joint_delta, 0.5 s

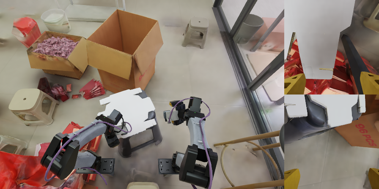R joints -15 70 41 -32 -35 -113, 288 -211 618, 53 45 -72, 76 13 64, 80. L joints -29 76 34 -49 0 35, 153 148 520, -1 1 -100, -89 -45 1, 64. Camera -113 -43 1435, 54 1 -84, 1 -100 -1

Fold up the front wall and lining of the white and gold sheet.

R500500501495502500499 L503514470552497507499
